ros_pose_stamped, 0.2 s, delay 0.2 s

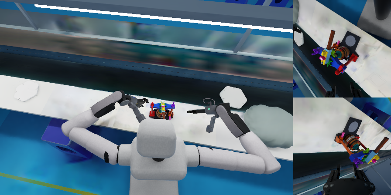R 339 -251 244, 29 57 -77, -31 82 49, 34. L 374 84 289, 29 -46 -84, -36 76 -54, 41. Camera -113 34 1297, 47 3 -88, 2 -100 -2
right_pose: {position: {x: 0.3389, y: -0.2505, z: 0.2441}, orientation: {x: -0.108, y: 0.934, z: 0.283, w: 0.188}}
right_gripper: {position: 0.0344}
left_pose: {position: {x: 0.3743, y: 0.0841, z: 0.2891}, orientation: {x: -0.219, y: 0.935, z: -0.265, w: 0.091}}
left_gripper: {position: 0.0413}

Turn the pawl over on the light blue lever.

right_pose: {position: {x: 0.3389, y: -0.2506, z: 0.2440}, orientation: {x: -0.108, y: 0.934, z: 0.283, w: 0.189}}
right_gripper: {position: 0.0329}
left_pose: {position: {x: 0.3718, y: 0.0008, z: 0.2888}, orientation: {x: -0.091, y: 0.984, z: -0.117, w: 0.094}}
left_gripper: {position: 0.0401}
